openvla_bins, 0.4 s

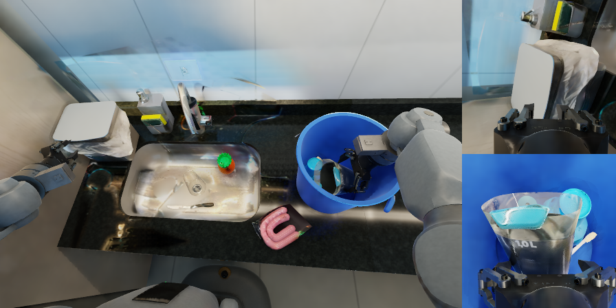R 373 80 766, -11 44 89, -2 -90 44, 102. L -502 -23 721, -19 -42 89, 27 85 46, 37. Camera 842, -10 -45 -89

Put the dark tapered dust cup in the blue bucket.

127 118 96 128 128 128 255 128 128 128 128 128 128 88
